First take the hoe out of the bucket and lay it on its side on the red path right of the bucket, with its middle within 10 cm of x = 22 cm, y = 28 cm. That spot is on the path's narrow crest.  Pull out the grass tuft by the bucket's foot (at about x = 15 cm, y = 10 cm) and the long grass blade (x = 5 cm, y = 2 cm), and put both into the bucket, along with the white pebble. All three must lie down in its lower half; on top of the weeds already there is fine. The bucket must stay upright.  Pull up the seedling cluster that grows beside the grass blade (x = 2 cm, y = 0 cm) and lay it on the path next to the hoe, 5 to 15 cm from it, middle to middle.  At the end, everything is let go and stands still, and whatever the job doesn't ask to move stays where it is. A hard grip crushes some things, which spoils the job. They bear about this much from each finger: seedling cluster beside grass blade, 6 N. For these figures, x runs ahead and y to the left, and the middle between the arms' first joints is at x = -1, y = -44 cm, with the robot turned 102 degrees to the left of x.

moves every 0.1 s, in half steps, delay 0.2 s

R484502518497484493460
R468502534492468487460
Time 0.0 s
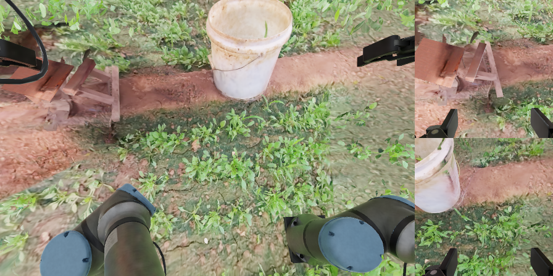C567 R598588334498590543600500504087 L407585325499588547600499503088

R446504557488444476460
R437504568485434472463
R428506576485426469477
R430506577484428471489
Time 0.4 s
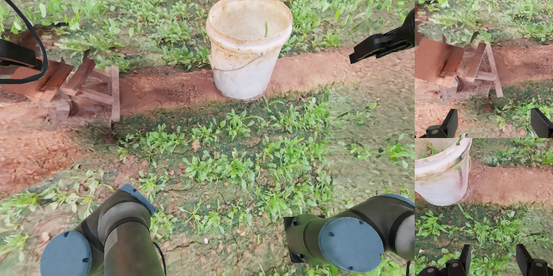C567 R590589343498593537594490533047 L407585325499588547600499503088

R430506577484428471500
R430506577485428469500
R430504577485426469500
R431506576485426469500
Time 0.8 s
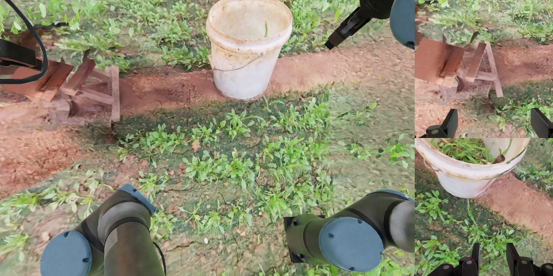C567 R579590355500596528571481568036 L407585325499588547600499503088

R431506576482428470500
R431506576485428469500
R428504579485428469500
R430504577485426469500
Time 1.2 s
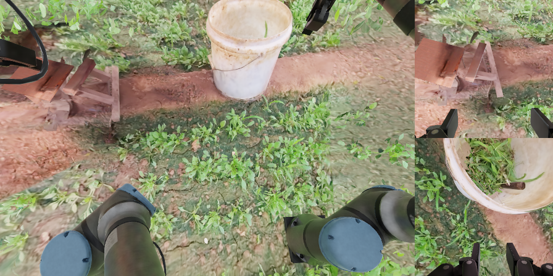C567 R567592369508598520529479593036 L407585325499588547600499503088

R430506577483428468500
R431506579483428468500
R431506579484428471500
R431504576484428471500
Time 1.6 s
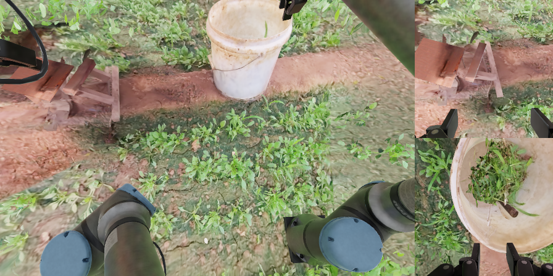C567 R553593385521597516475490596036 L407585325499588547600499503088

R439504567486436475500
R445504559488444476500
R461504544492460484500
R469502532494470488500
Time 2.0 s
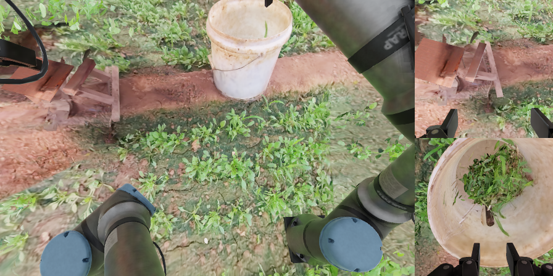C567 R542593396529594517441504581036 L407585325499588547600499503088

R487502515497486493500
R493500507500494497500
hold
hold
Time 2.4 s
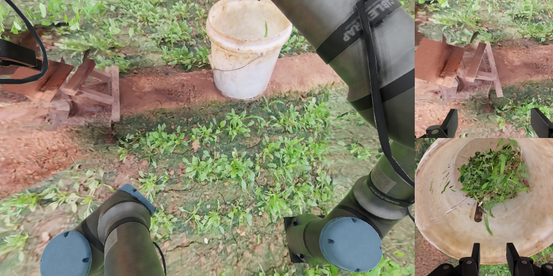C567 R538594401533593519429511569036 L407585325499588547600499503088

hold
hold
R512526501501506498500
R522554504502512497500
R540594506506522495500
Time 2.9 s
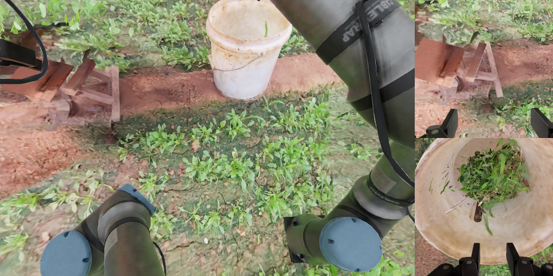C567 R538595401533593519429511570036 L407585325499588547600499503088

R549612508509526494500
R556626508510530493500
R553622509507528493500
R546606508507524493500
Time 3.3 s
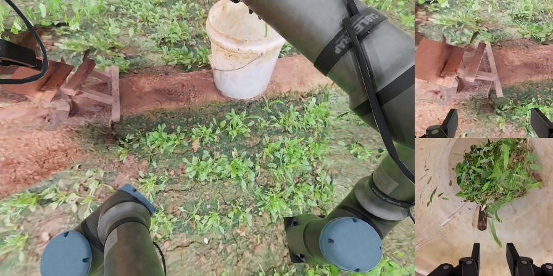C567 R544611402538591518439510579036 L407585325499588547600499503088

R540596506505520494500
R530568507504516495500
R524552505502512497500
R512526504501506498500
